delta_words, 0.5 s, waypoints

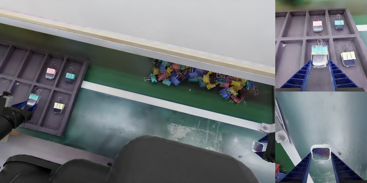R 534 828 18, 0 100 0, -45 0 -89, 50. L -492 801 211, 20 65 74, 96 1 -27, 45. Camera 876, 0 95 32, 100 0 0

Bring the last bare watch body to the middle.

R right 0 close 43 L left 10 down 1 away 2 ccw 1 close 45
